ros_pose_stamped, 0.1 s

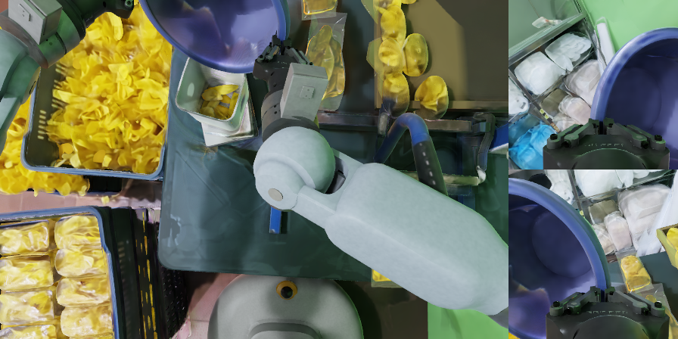R 740 8 267, 83 8 -55, -7 -97 -25, 6. L 834 200 354, 76 -50 -42, -65 -62 -43, 6. Camera 463 -7 847, 7 9 -99, 1 -100 -9
right_pose: {position: {x: 0.7404, y: 0.0078, z: 0.2670}, orientation: {x: -0.876, y: 0.089, z: -0.465, w: 0.094}}
right_gripper: {position: 0.0058}
left_pose: {position: {x: 0.8342, y: 0.1995, z: 0.3536}, orientation: {x: 0.724, y: -0.433, z: 0.536, w: 0.023}}
left_gripper: {position: 0.0061}

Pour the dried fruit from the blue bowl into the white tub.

right_pose: {position: {x: 0.7230, y: 0.0161, z: 0.2894}, orientation: {x: -0.893, y: 0.105, z: -0.425, w: 0.103}}
right_gripper: {position: 0.0000}
left_pose: {position: {x: 0.8250, y: 0.2055, z: 0.3731}, orientation: {x: 0.747, y: -0.440, z: 0.497, w: 0.029}}
left_gripper: {position: 0.0000}
